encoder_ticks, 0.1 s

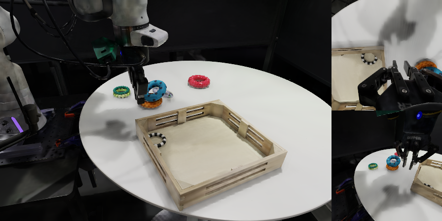R joints -9 -8 -14 -145 -2 138 -30, 421 -170 99, 4 2 -100, -16 99 1, 24. Camera 376 -760 434, 18 82 -54, 98 -20 1
1942,1956,1892,395,2022,3622,1711,24

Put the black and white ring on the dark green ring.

1923,2048,1861,501,2026,3587,1606,25
